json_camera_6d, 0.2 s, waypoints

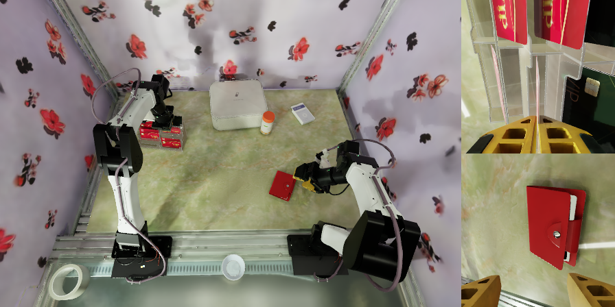R 253 97 809, -56 20 80, 73 58 36, 49. L -257 -109 936, 2 38 92, 12 -92 38, 1. Camera 851, 0 -50 -86
{"right": {"position": [0.253, 0.097, 0.809], "rotation": [0.392, -0.787, 0.477, 0.726, 0.583, 0.365], "gripper": 0.049}, "left": {"position": [-0.257, -0.109, 0.936], "rotation": [-0.993, -0.103, 0.066, 0.120, -0.919, 0.377], "gripper": 0.001}}

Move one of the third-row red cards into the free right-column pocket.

{"right": {"position": [0.253, 0.097, 0.809], "rotation": [0.392, -0.787, 0.477, 0.726, 0.583, 0.365], "gripper": 0.050}, "left": {"position": [-0.257, -0.114, 0.925], "rotation": [-0.993, -0.102, 0.066, 0.120, -0.916, 0.382], "gripper": 0.000}}
